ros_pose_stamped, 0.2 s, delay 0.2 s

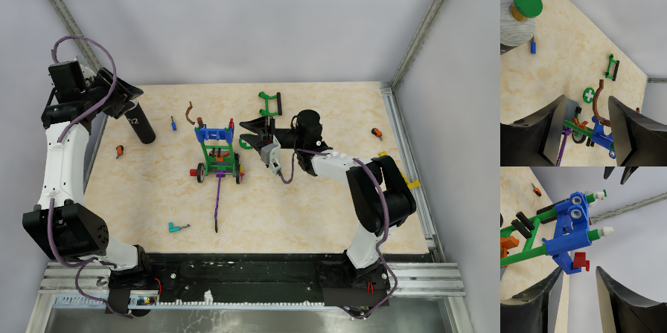R 363 4 231, 4 100 1, 38 -2 93, 36. L 432 311 311, 84 -18 -51, 27 -68 68, 48. Camera -158 -46 946, 49 4 -87, 1 -100 -4
right_pose: {position: {x: 0.3628, y: 0.0044, z: 0.2305}, orientation: {x: -0.149, y: -0.688, z: -0.699, w: 0.124}}
right_gripper: {position: 0.0360}
left_pose: {position: {x: 0.4318, y: 0.3107, z: 0.3107}, orientation: {x: 0.815, y: 0.299, z: 0.419, w: 0.266}}
left_gripper: {position: 0.0479}

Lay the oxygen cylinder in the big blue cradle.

right_pose: {position: {x: 0.3628, y: 0.0044, z: 0.2304}, orientation: {x: -0.149, y: -0.688, z: -0.699, w: 0.124}}
right_gripper: {position: 0.0367}
left_pose: {position: {x: 0.4606, y: 0.3474, z: 0.3228}, orientation: {x: 0.845, y: 0.260, z: 0.462, w: 0.068}}
left_gripper: {position: 0.0476}
